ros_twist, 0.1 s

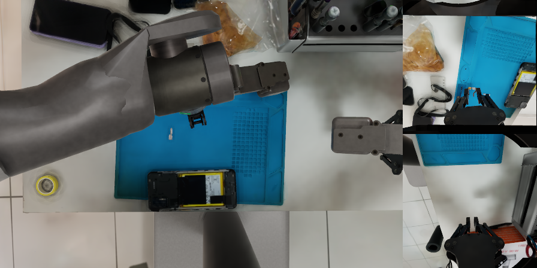R 290 -215 108, 1 5 -100, 100 -5 1, 10. L 359 78 53, 0 0 -100, -98 -21 0, 20. Camera 306 60 618, -1 1 -100, -1 -100 -1

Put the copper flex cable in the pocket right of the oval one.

right_twist: {linear: {x: 0.000, y: 0.000, z: 0.000}, angular: {x: 0.00, y: 0.00, z: 0.00}}
right_gripper: {position: 0.010}
left_twist: {linear: {x: 0.033, y: -0.140, z: -0.013}, angular: {x: 0.00, y: -0.05, z: -0.16}}
left_gripper: {position: 0.016}
